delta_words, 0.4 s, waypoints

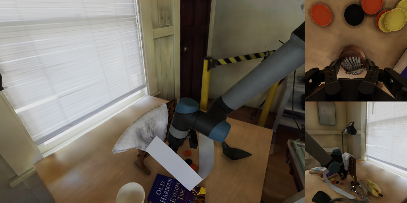R 24 556 477, -27 96 3, -14 0 -99, 52. Camera 581, -5 48 88, 100 10 0

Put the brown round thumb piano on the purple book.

R right 15 up 53 near 2 tipaway 0 close 40
